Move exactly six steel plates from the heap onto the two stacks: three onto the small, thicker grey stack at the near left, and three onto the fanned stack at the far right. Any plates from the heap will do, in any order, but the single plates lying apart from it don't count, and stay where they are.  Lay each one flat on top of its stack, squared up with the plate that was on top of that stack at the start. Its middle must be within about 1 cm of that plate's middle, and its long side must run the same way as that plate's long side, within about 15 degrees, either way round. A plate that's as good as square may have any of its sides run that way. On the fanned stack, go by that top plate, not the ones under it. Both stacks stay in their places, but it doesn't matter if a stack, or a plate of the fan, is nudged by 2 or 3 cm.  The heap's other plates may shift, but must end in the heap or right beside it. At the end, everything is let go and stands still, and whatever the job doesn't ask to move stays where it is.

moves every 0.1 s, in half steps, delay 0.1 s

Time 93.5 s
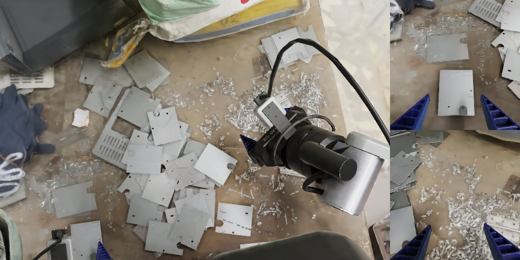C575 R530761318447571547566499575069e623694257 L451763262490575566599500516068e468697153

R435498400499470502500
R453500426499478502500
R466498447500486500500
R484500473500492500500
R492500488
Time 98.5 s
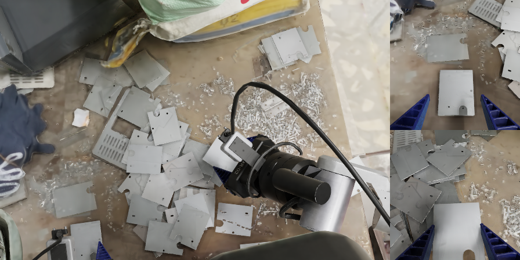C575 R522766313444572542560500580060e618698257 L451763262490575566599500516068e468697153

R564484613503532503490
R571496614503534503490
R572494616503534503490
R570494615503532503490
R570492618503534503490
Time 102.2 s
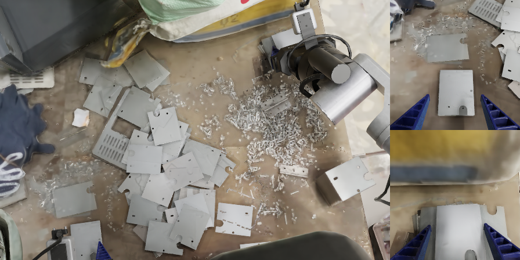C575 R555773373477571567594499534070e604696274 L451763262490575566599500516068e468697153

R511452472
R484450439500478500500
R456460407498456499500
R431480393498438496500
R412492396498428496500
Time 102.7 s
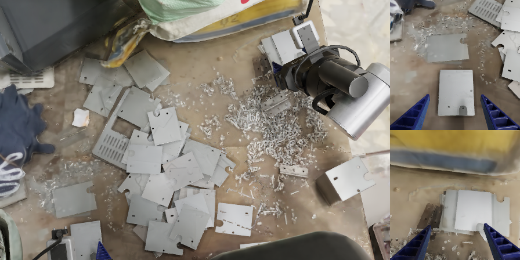C575 R548763356461572557581498558070e615690271 L451763262490575566599500516068e468697153

R411498398497428495500
R413494402498430496500
R411494401498428496500
R414496403498428496500
R416496404497428495500
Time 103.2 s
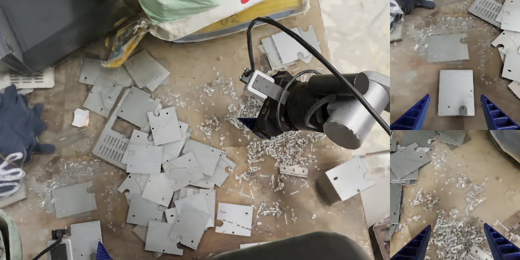C575 R525762328437575519526497597070e615682278 L451763262490575566599500516068e468697153

R414496403498430493500
R415494406498432496500
R418496409498432496500
R438498434498450496500
R457496455498466496500
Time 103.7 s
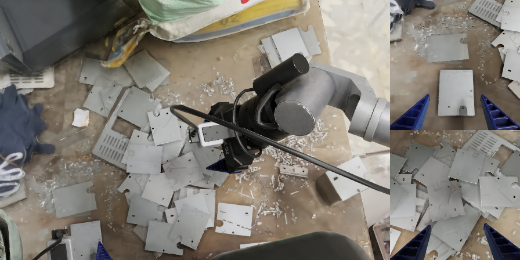C575 R505761304441578479466499594070e601683286 L451763262490575566599500516068e468697153

R483500480500482497500
R494500495
hold
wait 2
R490530494503500497500e484512497
R469580484511496491500e453532494
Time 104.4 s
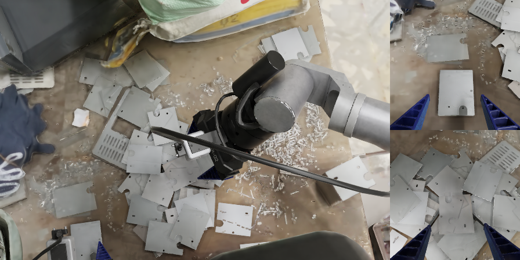C575 R502763302444579476459498591070e594685288 L451763262490575566599500516068e468697153

R463588476513494490500e445536490
R482546484507496495500e471518494
R498510499
R503504500
R503504500
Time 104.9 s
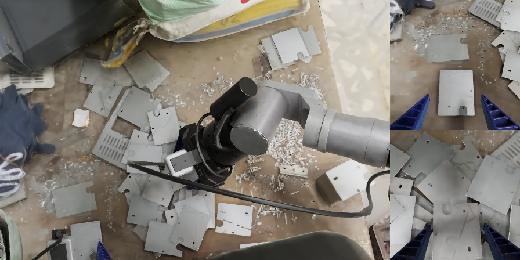C575 R497774299448583479456495590070e587689287 L451763262490575566599500516068e468697153

R503504500
R503504500
R503504500
R503504500
R503504500
R503504500
R503504500
R503504500
R503504500
R503504500
R503504500
R503504500
R503504500500500500479
R503504500500500500479
R503504500500500500489
R503502500500500500491
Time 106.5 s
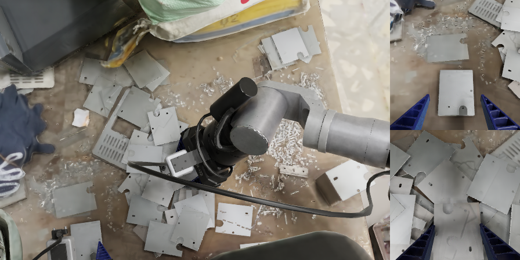C575 R497774299448583479456495590059e588689287 L451763262490575566599500516068e468697153

R503502500500500500491
R503502500500500500491
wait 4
R511472496496500499490
R521444494493500499490
R539438531496524505490
R562448563498548509490
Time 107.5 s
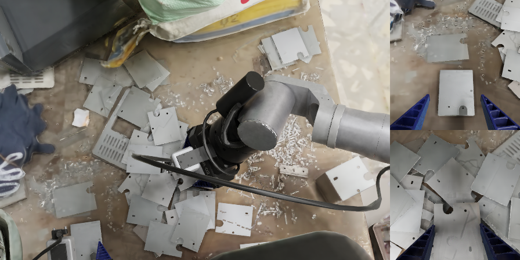C575 R505766303445582483469498595059e597685285 L451763262490575566599500516068e468697153

R582476586501562508490
R580490594505566510490
R583498597505568510490
R580496597504570511490
R582496599502570510490
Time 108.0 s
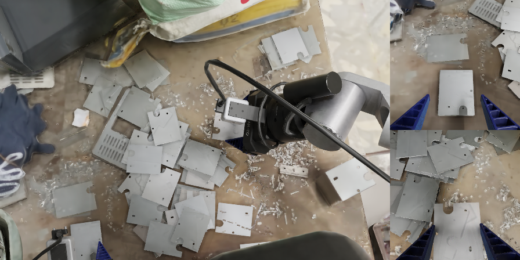C575 R525765327440578520526495596059e614683278 L451763262490575566599500516068e468697153

R583498597503568508490
R585498601505570510490
R585498601504570511490
R583498600502570510490
R583498600503570508490
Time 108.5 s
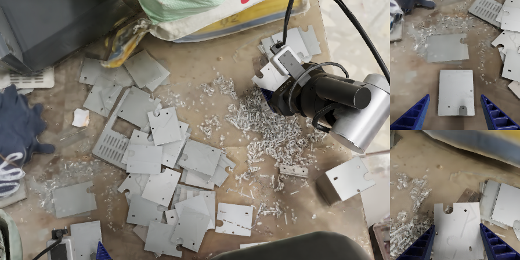C575 R549765354461573556580497560059e617688271 L451763262490575566599500516068e468697153

R560496575503552508490
R542496552502536507490
R521496528500518503490
R502496510
R495494503
